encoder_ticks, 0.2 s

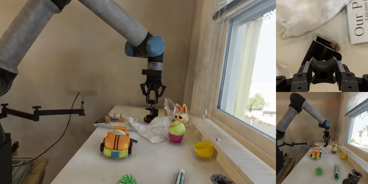R joints -170 -61 89 -119 -90 130, 621 248 113, 1 0 -100, -87 50 -1, 30. Camera 327 -557 267, 26 96 -13, 97 -25 9
117,1358,3065,689,1023,3530,30

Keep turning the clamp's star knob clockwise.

117,1361,3067,691,1023,3899,0
